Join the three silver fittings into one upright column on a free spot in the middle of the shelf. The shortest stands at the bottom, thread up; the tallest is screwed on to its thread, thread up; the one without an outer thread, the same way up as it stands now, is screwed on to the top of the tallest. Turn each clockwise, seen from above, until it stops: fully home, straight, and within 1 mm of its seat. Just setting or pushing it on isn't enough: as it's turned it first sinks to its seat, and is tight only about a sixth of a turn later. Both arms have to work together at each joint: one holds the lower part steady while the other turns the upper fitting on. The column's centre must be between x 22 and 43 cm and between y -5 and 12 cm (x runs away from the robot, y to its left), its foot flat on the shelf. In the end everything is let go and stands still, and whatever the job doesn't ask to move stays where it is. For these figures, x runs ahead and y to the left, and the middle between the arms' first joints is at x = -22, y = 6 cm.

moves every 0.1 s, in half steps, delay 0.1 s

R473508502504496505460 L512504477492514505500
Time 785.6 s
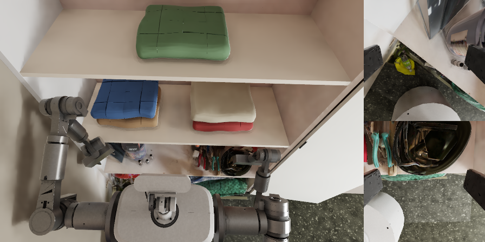C556 R601807382501596526600500496094e611792315 L383804387499595530578482560094e386648370

R451520500505494510460 L526506462486528510500
R434528496509490515474 L544494438478542512500
R426530498513486517490 L557480417473554514500
R427534496513482517500 L562446428477548507500
R429536496515482517500 L564418439478540501500
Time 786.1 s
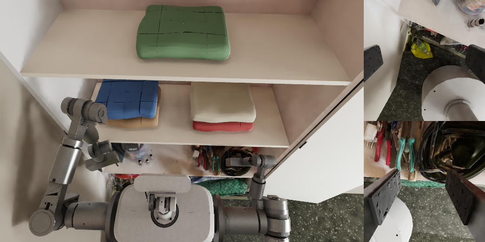C556 R583812384484591537599514509050e604797303 L395800367497600509596500529094e407641361

R430538494518482516500 L562396461486530496500
R433540493518480516500e500512406 L560382476494522491500
R436542493519478514500e506506404 L554374489500518488500
R439542492522478514500 L551372494506516487500
R439544492522480514500 L546368498512516489500
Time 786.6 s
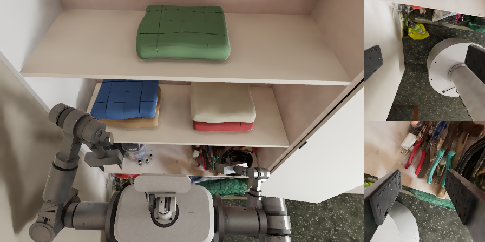C556 R564820385462577551592524532049e600800280 L409769358505600501599494509094e417617329

R439544492523480512500 L542364501516518489500e480432332
R439544492525480513500 L535364501521520492500
R439542492525482513500 L529364499525520494500
R437544491526484512500 L520366498528522496500
R435544495527484510500 L514366497533524500500e446498319
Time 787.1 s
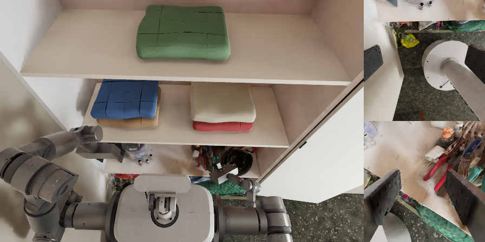C556 R547830386444557561581520555049e598799262 L416733356513598517599488489094e410605283

R433542493525486509500 L506370494537524505500e443516320
R433542493525488509500 L503374492539526506500
R430544494524488510500 L497368489544526509500
R429544496524488510500 L492360486551524513500
R428544498524490510500 L491362478553522517500
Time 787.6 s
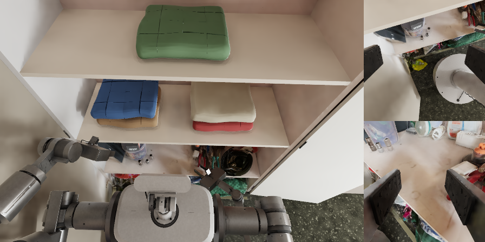C556 R528840385432535565571509569049e592798258 L415699352514586549594505465094e399616237

R428544498524492510500 L489364472553520517500
R436542497519494507500 L487360461557520519500e456622364
R444540498515496507500 L486354451561518524500e454638374
R466534498510496506500 L489358439562516525500
R483530497504498505500 L491366431562514525500
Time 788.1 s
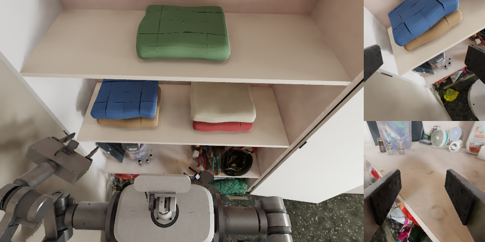C556 R511851385427518566567500574049e577799263 L410663341511553584582543462094e390648203

R495518497 L496372417561510524500
R500508496 L500376406561508524500
R503506495 L503384393562508525500
R503506495 L510392383562506525500
R503504495 L517402367565504524500e496662483
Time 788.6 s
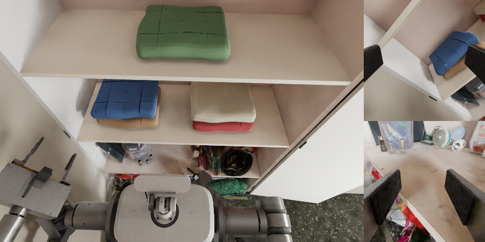C556 R510853385427517566567499574049e575799266 L409633316511503599566575490094e383689188

R502502497 L524410352567502525500e498658496
R499504497 L535426343565502524500
L546442337562502525500
L561462331562502525500
L576478326563504528500
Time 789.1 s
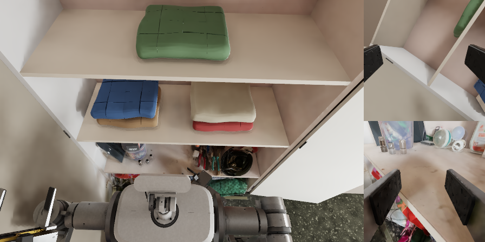C556 R510853385427517566567499575049e575799266 L419615275518450585547580537094e381726190

L597504330560506528500
L616524334556508528500e507600545
L636546351549510531500e509584541
L650564370545512530500
L647574398536514530500
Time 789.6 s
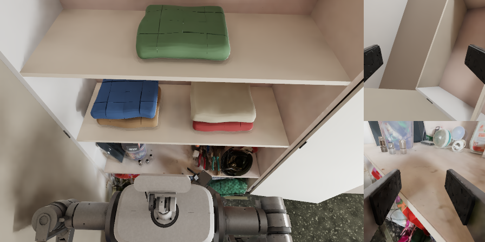C556 R510853385427517566567499575049e575799266 L452622235542425551532564569094e380750200

L639578422524514529500
L610568446516512524500
L586556464512510519500
L546530479506504509500
L514510490
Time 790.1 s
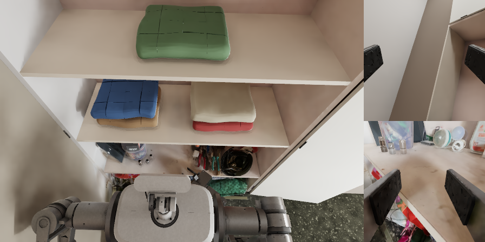C556 R510853385427517566567499575049e575799266 L477637224559428536527560575094e382756204

L504504493
L506504494
L506504494
L503502495
hold
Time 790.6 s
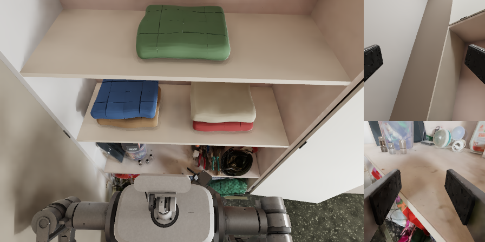C556 R510853385427517566567499575049e575799266 L477637223559428536527560575094e382757204

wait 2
L539528491504506509500
L577556482505510518500
L610590482503514525500
L633614487501516532500
L638632495497518536500
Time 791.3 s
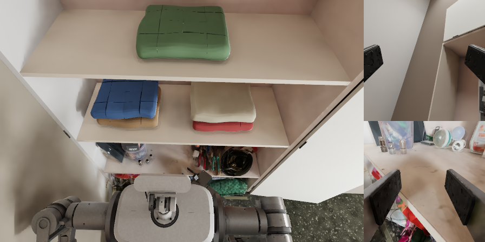C556 R510853385427517566567499575049e575799266 L500655219575439527523562575094e383757204

L635642502491520537500
L624652509484520537500
L615660516481518538500
L600668518477518540500
L586676517473518540500
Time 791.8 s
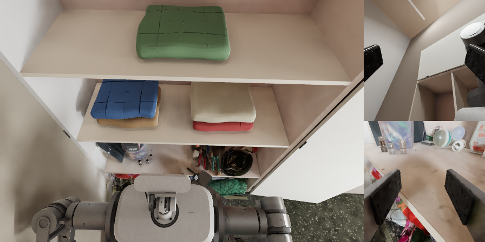C556 R510853385427517566567499575049e575799266 L534698222595474517510579561094e386751201

L567684514471518539500
L549690512472518541500
L523690505474516541500
L504688498477514540500
L481690493483516542500
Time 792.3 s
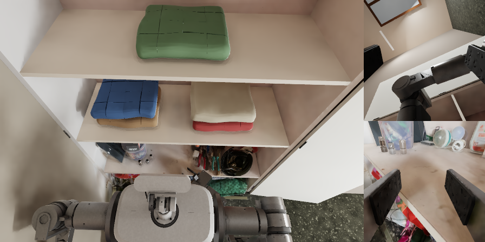C556 R510853385427517566567499575049e575799266 L545751223599515502485591539094e391741195

L461690490488516542500
L439688492495516542500
L424682497501518540500
L410674505506518539500
L400666513509518539500e504516505
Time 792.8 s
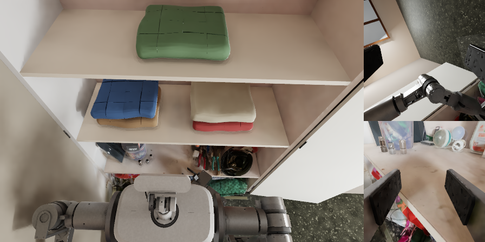C556 R510853385427517566567499575049e575799266 L528801222585552487457581541094e395739194

L387660526511516540500e505520508
L380654533511516540500
L374644546511514540500
L369636555509512541500
L362626565507508542500
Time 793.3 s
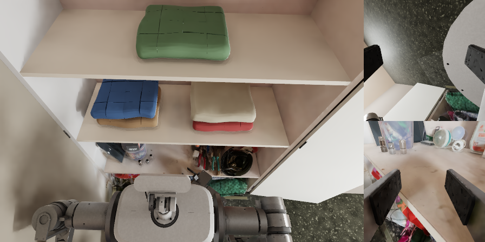C556 R510853385427517566567499575049e575799266 L494842232556581482438555555094e396748198

L359618574505504541500
L357606585504500543500
L354596593503494544500
L360580610504488543500
L367566625505482541500e525570558
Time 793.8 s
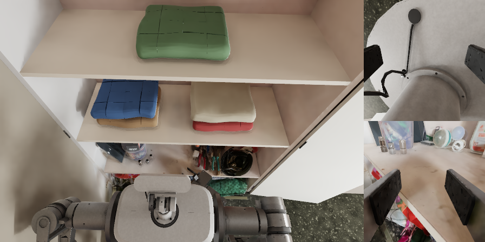C556 R510853385427517566567499575049e575799266 L454870256519597486420524555094e402762208

L383546649507474538500e533578575
L393532671508472536500
L419510681511468528500
L445492685515464521500
L466470689517464515500e531570623
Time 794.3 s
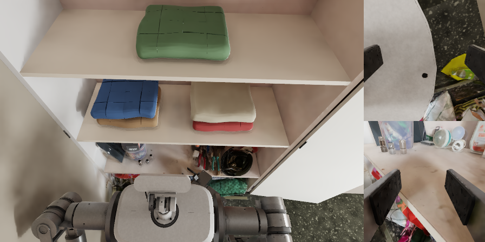C556 R510853385427517566567499575049e575799266 L429877301492600495405494529094e414781232

L483454692518464509500e517568638
L499438693521466504500
L513424690522468499500
L527410680522470495500e521528643
L533402669521472492500e504522644
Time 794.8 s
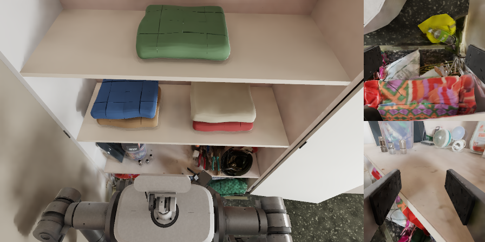C556 R510853385427517566567499575049e575799266 L430859351489599510401490494094e425792267

L532398652520480491500
L537394637521482489500
L532416600515486491500e500496594
L524438567510490495500e473504577
L508468533506498499500
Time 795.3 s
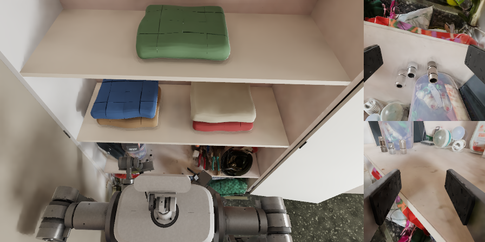C556 R510853385427517566567499575049e575799266 L437835382493597524403499477094e428793294

L502492508
hold
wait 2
L501512522507508500491
L503526544513516501491
L502532553515518502483e426520520
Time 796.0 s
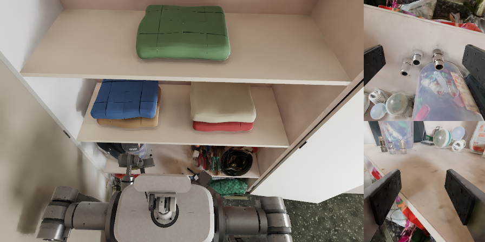C556 R510853385427517566567499575049e575799266 L438837388496595530401501484086e422795298

L504534557516520501483e415520527
L499536554513520501483
L500538545511514502483
L500536533506508501483
L500536519502502501485e478502512
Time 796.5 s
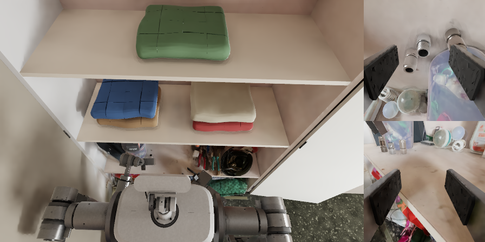C556 R510853385427517566567499575049e575799266 L439847400500592540400501498049e410798301

L499520509500500500493e485502509
L499504502
hold
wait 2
L500516512
L499532521
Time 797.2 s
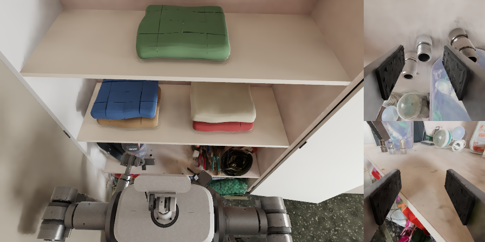C556 R510853385427517566567499575049e575799266 L440851402500592540400500499042e408798302

L499536521
L501538517
L499530513
L498522511
L501510506500500500491
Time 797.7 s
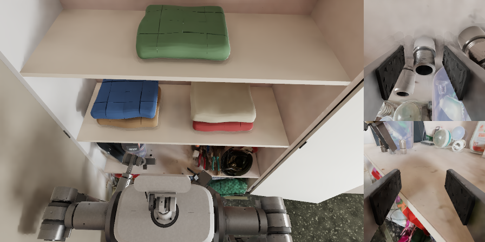C556 R510853385427517566567499575049e575799266 L440860406500592540400500499042e407798304

L502502501500500500491
L499500502500500500483
L500500500500500500483
L500500500500500500484
L500500500500500500491
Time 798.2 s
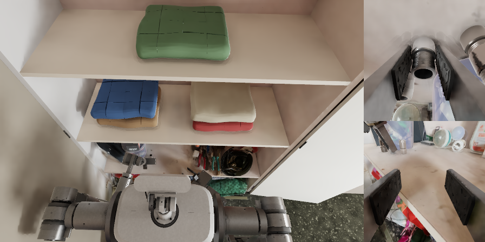C556 R510853385427517566567499575049e575799266 L440860406500592540400500499026e407797305

L500496500500500500491
L500490500500500500491
L500484500
L500482500
L500490500
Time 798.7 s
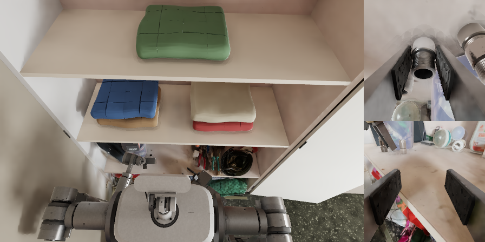C556 R510853385427517566567499575049e575799266 L439857406500592540400500498026e407797305

Le492500505
Le491500504
hold
hold
hold
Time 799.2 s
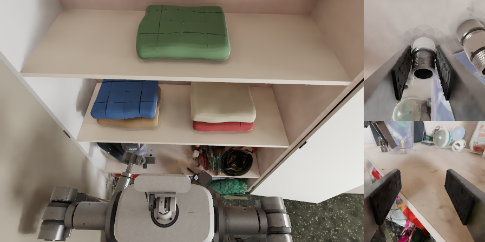C556 R510853385427517566567499575049e575799266 L439857407500592540400500499026e407798304

L520490494505504496490
L541480488511508490490
L574492480516510489490
L601508474519512488490
L617506472516508493490
L619498476513502499490
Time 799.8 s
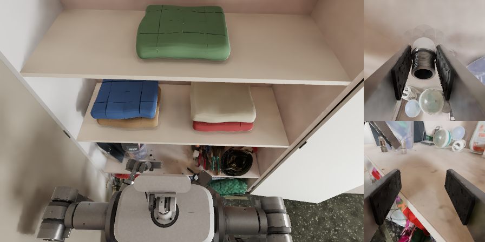C556 R510853385427517566567499575049e575799266 L460855402510585552401508507026e413797297

L623488481501498503490
L623484485491494506490e597462542
L613482493484492507490e586454570
L598484498480494509490
L571502500486494508490
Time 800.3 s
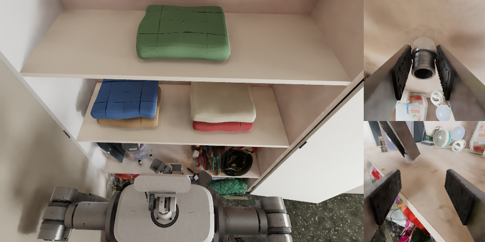C556 R510853385427517566567499575049e575799266 L491853397503590544400503502026e433789303

L549522500490496505490e526466564
L522528502493498503490e491488556
L503520507
L499516502
L499510502e477504526
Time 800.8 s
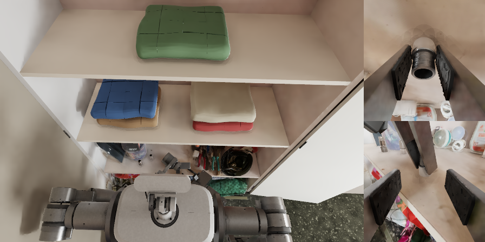C556 R510853385427517566567499575049e575799266 L498858398500592540400500500026e439782314

L500506500e472504534
L498504503
hold
hold
hold
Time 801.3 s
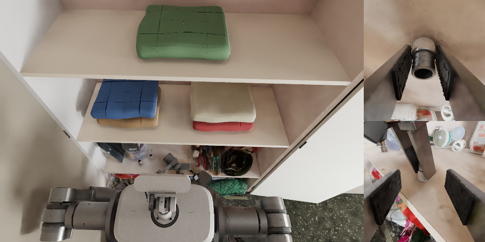C556 R510853385427517566567499575049e575799266 L498860397500592539400501499026e437783317

hold
L500502500500500500522
L499500502500500500522
L499500502500500500508
hold
hold
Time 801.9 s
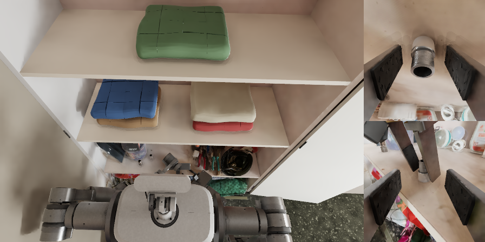C556 R510853385427517566567499575049e575799266 L498860397500592539400501499047e436783317

hold
L500478493499498497500
L500456486497494493500
L491452492492486486500
L483452497489480479500e459514519
L476464497490482482500e448514526
L472474499492488486500
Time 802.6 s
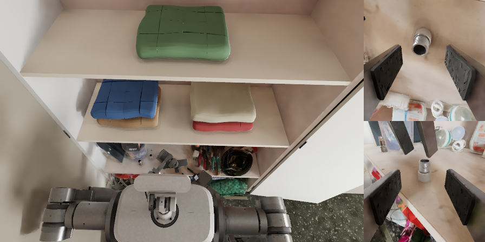C556 R510853385427517566567499575049e575799266 L495848396508594534402514487047e431785318

L484488499495494492500
L494500499
hold
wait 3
L482496510502494501500e501502491
L430484529505478503500e505510470
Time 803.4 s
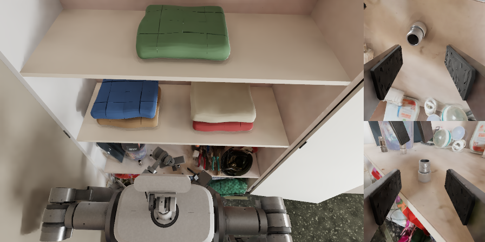C556 R510853385427517566567499575049e575799266 L491845397510594533403517482047e428787316

L356480542508462510500e507518448
L289486531508450517500e507520433
L255492499504444524500e506518430
L269498469500448523500e504514441
L350500465498466515500e501508461
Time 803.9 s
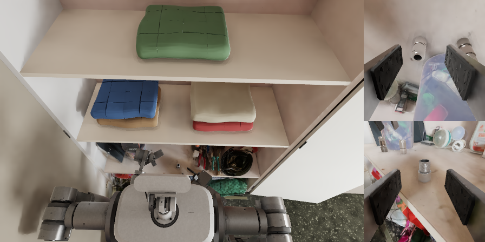C556 R510853385427517566567499575049e575799266 L436841401478591536419504441047e429791305

L443502481499488506500e501502487
L490502496
hold
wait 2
R486508515500500500495 L497524508
R472518530500500500495 L494548513
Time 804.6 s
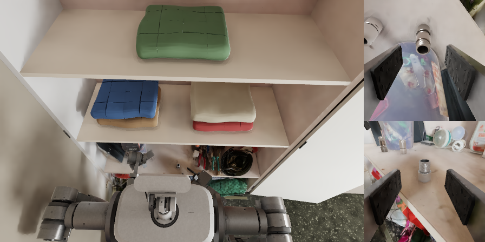C556 R510854386427518566567499575046e574799268 L430844399474590534422501437047e427792301

R465518537 L490552515e448516522
R461516539 L487550518e437516529
R460512537 L485538517
R462508535 L490530512
R470504529 L494516506500500500491
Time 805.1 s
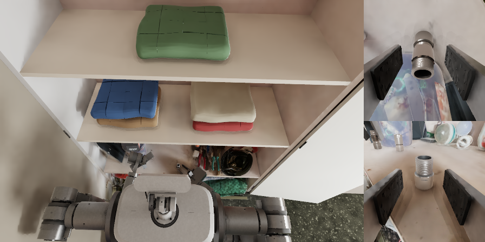C556 R499859395426517565566499575045e568799279 L427856402474591534422501438047e419795304

R478502524 L497502501500500500491e472504515
R488502511 L500500500500500500483e468504518
R497498505 L498498503499500502483
L500500500500500500483
L500500500500500500484
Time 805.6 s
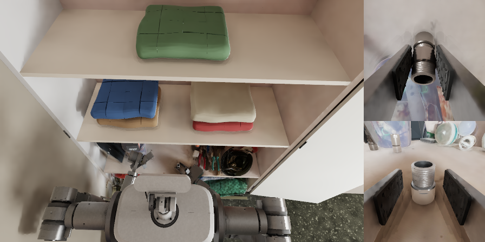C556 R496859398426517565566499575045e565798284 L426856403474590534422501437025e415795307

L500494500500500500491e480502513
L500490500500500500491e477502514
L497484501499500502491
L500480500
L500488500
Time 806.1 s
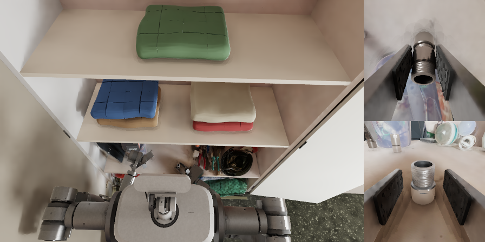C556 R496859398426517565566499575045e565798284 L426854402473591533423500437025e413795308

Re510502499 Le488502504
Re510502499
hold
hold
hold
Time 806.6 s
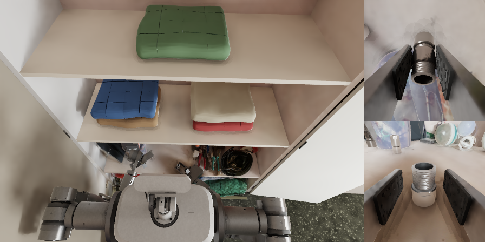C556 R496858398427517566567500574045e566799284 L427853403474591533422500437025e412795309

hold
hold
hold
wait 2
R503506499500500500493 L522488499500504500490
R503508499500500500493 L544476497500508500490
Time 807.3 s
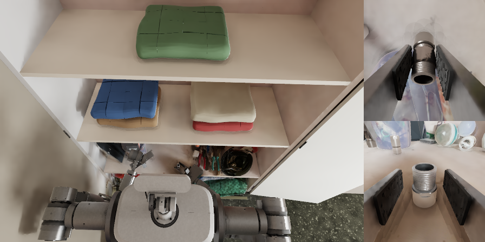C556 R496859398427517566567500574041e566799284 L428852402473591533422500438025e414795309

R500504500500500500487 L577478494501512498490
R500500500500500500489 L602482491500514500490
R500500500500500500479 L611486492500516500490e536482522
R500500500500500500481 L613488493501518498490e528482527
R500500500500500500486 L609486493500518500490
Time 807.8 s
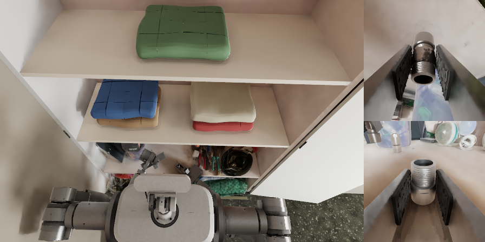C556 R495859398426517566567500575026e566799285 L454848400479591536414500449025e423791313

R500500500500500500486 L610482494500516500490
R500500500500500500486 L613480493500516500490
L613482493500516500490e539466536
L601486493501514498490e527468543
L588486496503514499490
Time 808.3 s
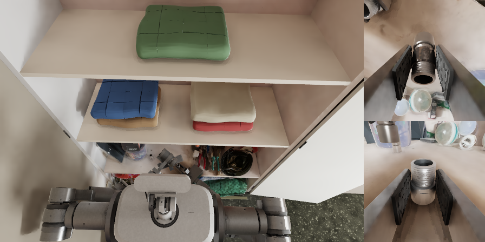C556 R495859398426517566567500575026e566799285 L483844398485591539407500462025e435783319

L571492495502512501490
L557496496500508500490
L539500498e506480532
L524502499500504500490e497486531
Re510502499 L511500502
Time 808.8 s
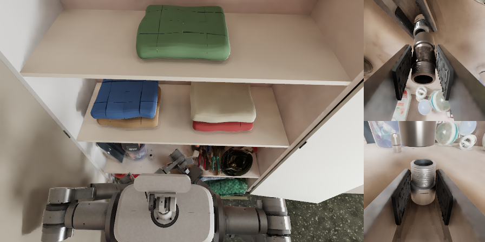C556 R495859398426517566567500575026e566799285 L497843396488591540405501469025e441777324

Re510502499
hold
hold
hold
L499510502e499500502
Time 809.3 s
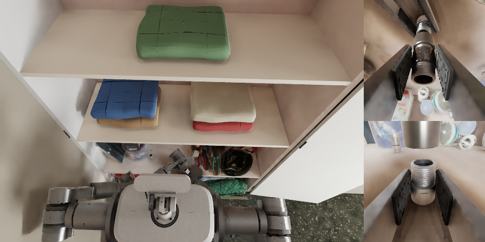C556 R496859398426517566567500575026e567799285 L498844396488591540405501470025e440776325

L498528503500498500490e501498503
L498530503e501498503
L499514502e501498503
hold
hold
